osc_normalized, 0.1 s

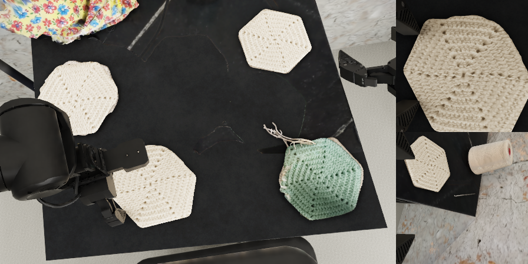R 484 -342 136, 78 23 -58, 28 -96 -1, 108. L 292 197 -7, 0 0 -100, -99 -14 0, 98. Camera 136 -19 853, 29 2 -96, -14 -99 -6

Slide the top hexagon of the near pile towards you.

[0.000, 0.000, 0.000, 0.000, 0.000, 0.000, -1.00, -0.001, 0.012, 0.042, 0.000, 0.000, 0.000, -0.80]
